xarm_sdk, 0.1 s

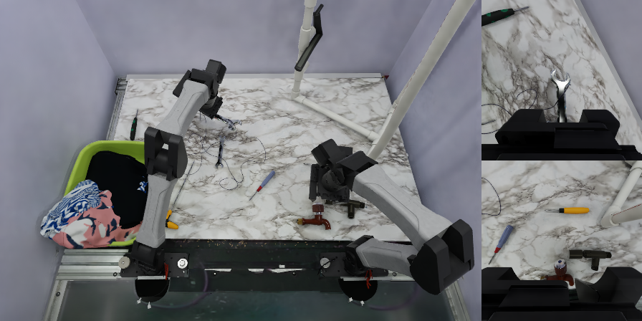R 169 -213 97, 26 -4 -97, -13 -99 1, 60. L 507 137 90, 38 20 -90, 83 -51 24, 19. Camera -161 44 948, 49 0 -87, 0 -100 0
right.set_servo_cartesian([169.3, -212.9, 96.6, 179.6, -15.1, -7.6])
right.set_gripper_position(693)
left.set_servo_cartesian([506.7, 137.4, 90.0, 165.3, -21.3, 63.6])
left.set_gripper_position(214)

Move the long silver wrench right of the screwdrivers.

right.set_servo_cartesian([169.5, -212.8, 96.6, 179.6, -15.0, -7.6])
right.set_gripper_position(695)
left.set_servo_cartesian([506.7, 138.8, 80.2, 166.4, -21.5, 63.3])
left.set_gripper_position(0)
